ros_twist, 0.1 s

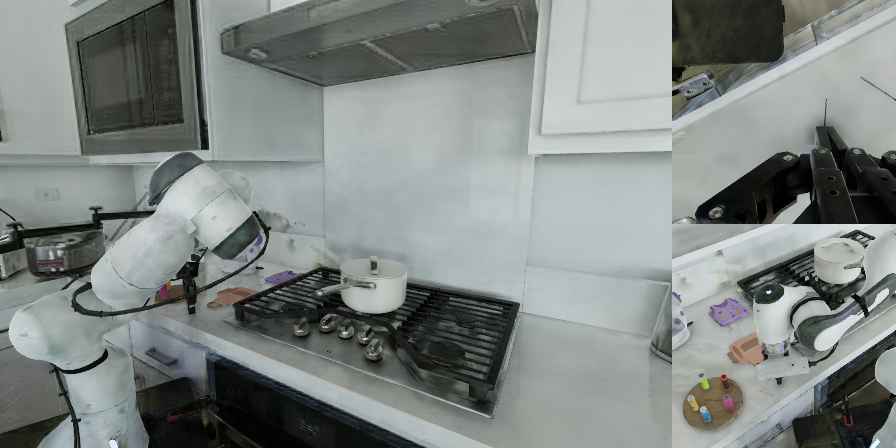R 316 -233 13, 0 0 -100, 100 -7 0, 1. Camera -811 -56 465, 82 -54 -17, -55 -84 -1

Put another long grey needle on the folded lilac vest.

twist: {linear: {x: -0.003, y: -0.018, z: 0.091}, angular: {x: 0.01, y: 0.01, z: 0.05}}
gripper: {position: 0.000}
